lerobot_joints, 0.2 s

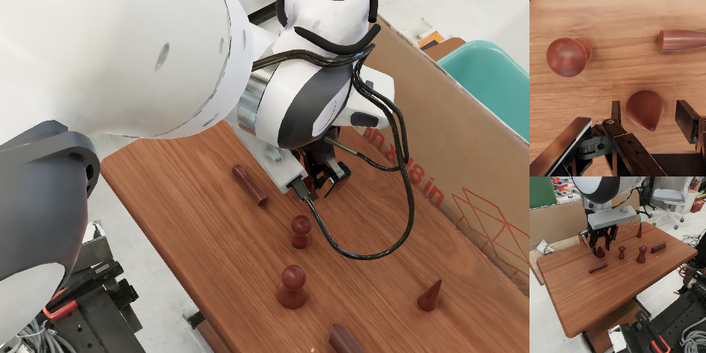R joints -8 43 19 -103 -22 141 23, 632 108 30, -2 0 -100, 0 100 0, 54. Camera 326 -242 769, 30 44 -85, 83 -56 0
{"j1.pos": -8.5, "j2.pos": 43.1, "j3.pos": 18.9, "j4.pos": -102.9, "j5.pos": -21.9, "j6.pos": 141.4, "j7.pos": 23.4, "grip.pos": 62}

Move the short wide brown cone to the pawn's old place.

{"j1.pos": -8.0, "j2.pos": 44.1, "j3.pos": 18.3, "j4.pos": -102.3, "j5.pos": -22.4, "j6.pos": 143.1, "j7.pos": 23.7, "grip.pos": 17}
